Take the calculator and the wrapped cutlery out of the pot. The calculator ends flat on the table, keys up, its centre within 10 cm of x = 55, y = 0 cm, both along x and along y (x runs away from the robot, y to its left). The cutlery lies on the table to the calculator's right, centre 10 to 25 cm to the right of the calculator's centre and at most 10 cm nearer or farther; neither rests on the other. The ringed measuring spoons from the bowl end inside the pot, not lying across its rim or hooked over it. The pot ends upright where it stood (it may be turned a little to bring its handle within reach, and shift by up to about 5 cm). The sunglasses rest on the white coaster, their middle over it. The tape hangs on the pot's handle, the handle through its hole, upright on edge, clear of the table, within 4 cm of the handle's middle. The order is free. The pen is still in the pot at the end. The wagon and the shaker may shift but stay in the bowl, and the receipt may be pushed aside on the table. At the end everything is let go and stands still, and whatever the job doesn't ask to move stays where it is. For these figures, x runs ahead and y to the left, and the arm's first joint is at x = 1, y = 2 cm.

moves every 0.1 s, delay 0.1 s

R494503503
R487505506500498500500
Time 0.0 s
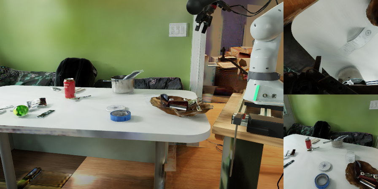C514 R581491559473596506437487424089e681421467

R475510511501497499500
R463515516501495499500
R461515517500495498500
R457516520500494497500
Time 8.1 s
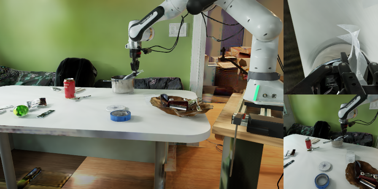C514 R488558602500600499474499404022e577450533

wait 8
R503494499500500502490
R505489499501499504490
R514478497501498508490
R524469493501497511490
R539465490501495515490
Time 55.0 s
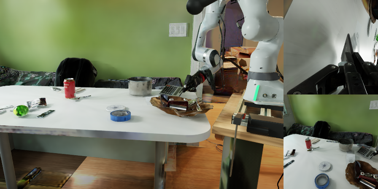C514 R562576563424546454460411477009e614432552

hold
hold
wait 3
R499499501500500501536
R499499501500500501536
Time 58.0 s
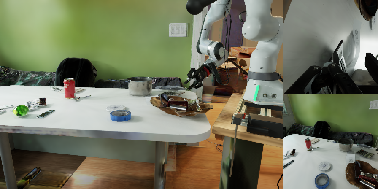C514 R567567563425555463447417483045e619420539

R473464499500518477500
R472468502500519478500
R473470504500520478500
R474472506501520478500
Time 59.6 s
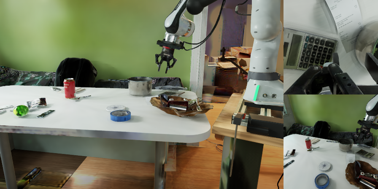C514 R530548572477597497409480536045e613412515

R470501517501513489500
R475501516501511490500
R479500514501510491500
R480499512501508492500
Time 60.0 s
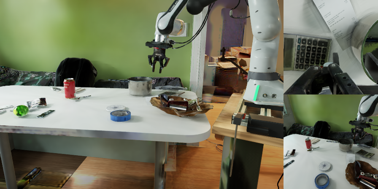C514 R522549575489599499412490546045e606415518

R483499510501507493500
R486498509501505495500
R487498508501505495500
R488497508501505495500
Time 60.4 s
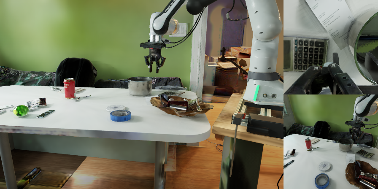C514 R518549577494600499414495551045e601418519

R488497508502505495500
R488497508502504495500
R491497506502503496500
R493497506502502497500
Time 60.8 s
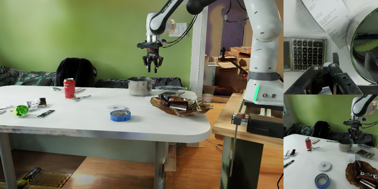C514 R516549578498600499416499554044e599420520

R495497505502502498500
R497497505
R497496504
R497496504
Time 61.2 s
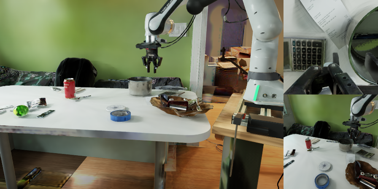C514 R515549578499600499416500555044e597421520

R497496503
R498498502
hold
hold
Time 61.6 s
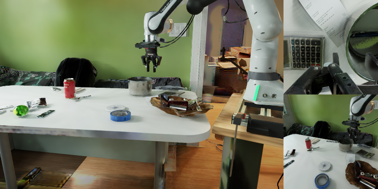C514 R514548579500600501417500556044e597421520

hold
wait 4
R500506499
R500513499
R500522499
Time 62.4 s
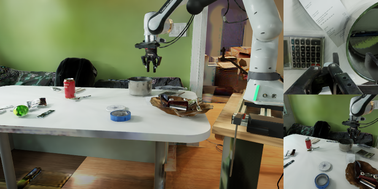C514 R514549579501600501417500556044e597422520

R499527500
R497527501
R496524501
R496517501
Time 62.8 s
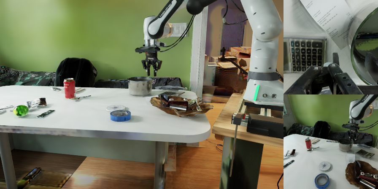C514 R515556579503600500417502556044e594424522

R495513500
R495510500500500503500
R495510500500500503500
R495510500500500503500
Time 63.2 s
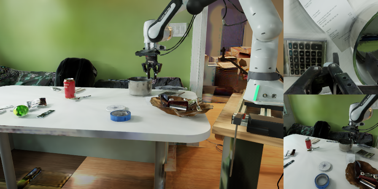C514 R516560579503600500417502556044e592425523

R494510500500500503500
R494509500500500503500
R494508500500500503500
R494506499500500504500
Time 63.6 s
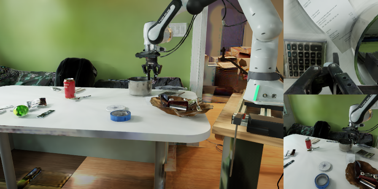C514 R516562579503600500417502556044e591427523

R494504499500500504500
R494502499500500503500
R495502498499500503500
R495501498499500503460
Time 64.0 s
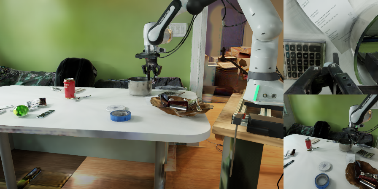C514 R515563579503600501417502556044e591427523

R496501498499500503460
R497501499499500502460
R500501499499499501469
R501501500500499501478
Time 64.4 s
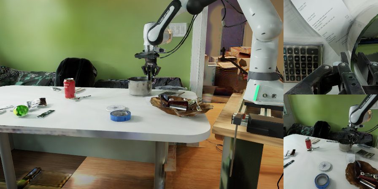C514 R514563579501600501417500556018e591427523

R502500500500499501487
R503500500
R503500499
R503500499
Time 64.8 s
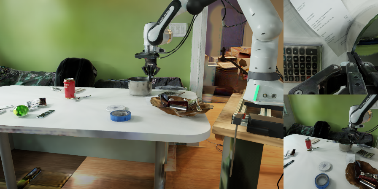C514 R514563579500600501417500556004e591427524

R503500499
R503500499
R503500499
R503500499
R503500499
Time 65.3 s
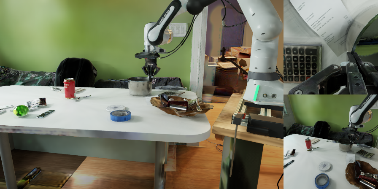C514 R514563579499600501417499556004e591427524

R503500499
R503500499
R503500499
R503500499
R503500499
R502500499
R502500499
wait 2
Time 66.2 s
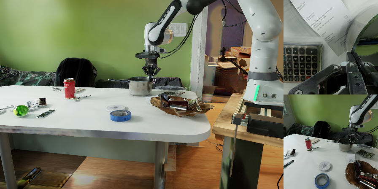C514 R514563579499600501417499555004e591427524

R500500500499500498497
R499499501
R496498505499497497497
R493497509498494497497
R487497516499489497497
R479497523499485498497
R472498528500482499497
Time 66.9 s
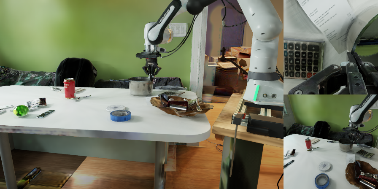C514 R515563580501600499414502551004e591428525

R465500532501480500497
R462501535501479500497
R460501536501479500497
R459501537502479500497
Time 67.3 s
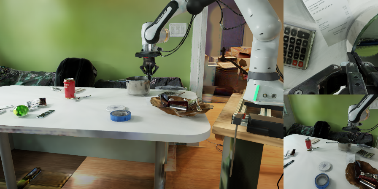C514 R512562586502600498407503537004e589431528

R459501537502479500497
R459501537502480500497
R459501537502480501497
R459501536502481501497
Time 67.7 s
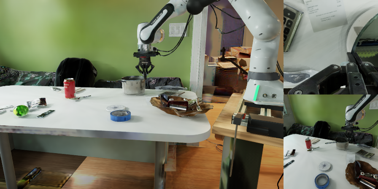C514 R505562594503600498401503515004e586438533

R461502535502482501497
R467502528502486501497
R469502525502488501497
R471501523502489501497
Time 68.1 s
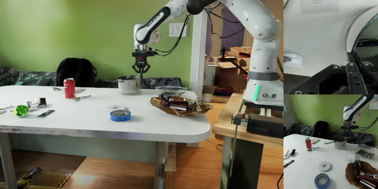C514 R499563601502600498400502499004e583445537

R472501522502490501497
R475500519502493501497
R477500517503494501497
R478501516503494501497
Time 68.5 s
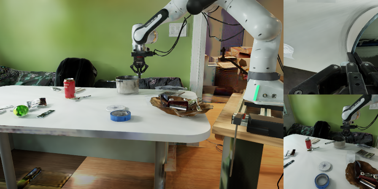C514 R495563605501600498400501491004e582450540

R479501516503494501497
R480501515503494501497
R481501515503495501497
R481501514502495501497
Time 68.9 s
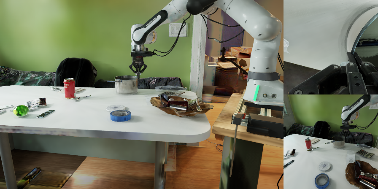C514 R493563607501600498401500486004e581452541

R483501513502497501497
R484501511503498501497
R485501510503498501497
R486501509503499501497
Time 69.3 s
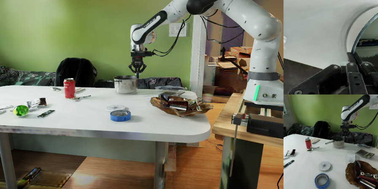C514 R492563608500600498401500483004e581454542

R486501509503499501497
R486501508
R487501508
R488501508
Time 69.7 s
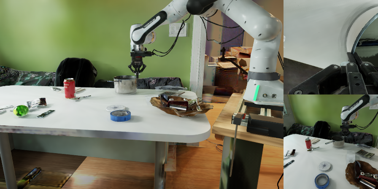C514 R492563608500600498401500483004e581455542

R489501507
R490501507
R492501505
R493500504
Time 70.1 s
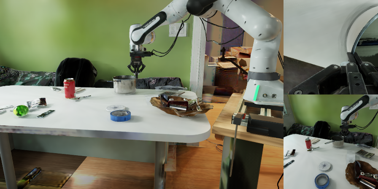C514 R490564609500600499402500482004e580456542

R494500504
R495500504
R495500503
R495500503
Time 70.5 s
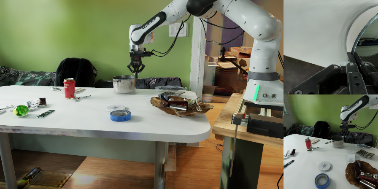C514 R490564609500600499402500482004e580456542

R495500503
R498500501501501500527
R502500499500501500527
R505499497500501500525
R506495496499501500516
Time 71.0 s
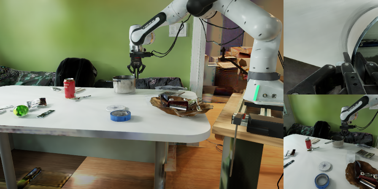C514 R490565609501600499402500482020e580457542

R505491497500501500506
R503489497
R502482498
R502476498
R502463498501501501500
R503450498
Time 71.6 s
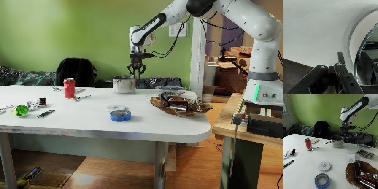C514 R491566609501600498402501482031e580457542

R507445489502501501500
R512445479503501500500
R519457465503502499500
R525468454504503498500
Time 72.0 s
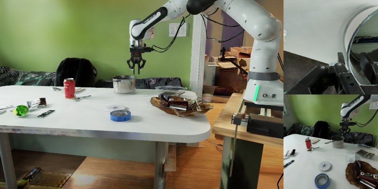C514 R490555608500600499402500482031e582450540

R528477450505503498500
R530482448505504499500
R532484449506504499500
R534483450506505500500
